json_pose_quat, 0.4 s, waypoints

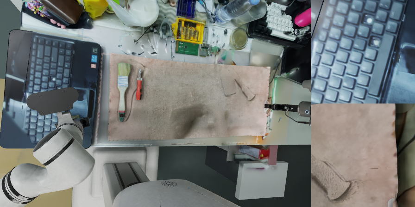R 271 -536 20, -1 10 -99, 2 -99 -10, 9. L 185 239 37, 0 0 -100, 25 -97 0, 36. Camera 288 210 712, -5 -32 -95, 7 -95 32
{"right": {"position": [0.271, -0.536, 0.020], "rotation": [0.050, -0.999, -0.012, 0.004], "gripper": 0.009}, "left": {"position": [0.185, 0.239, 0.037], "rotation": [0.001, -0.992, -0.124, -0.001], "gripper": 0.036}}

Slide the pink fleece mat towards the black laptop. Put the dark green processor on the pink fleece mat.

{"right": {"position": [0.266, -0.535, 0.020], "rotation": [0.050, -0.999, -0.008, 0.000], "gripper": 0.000}, "left": {"gripper": 0.024}}
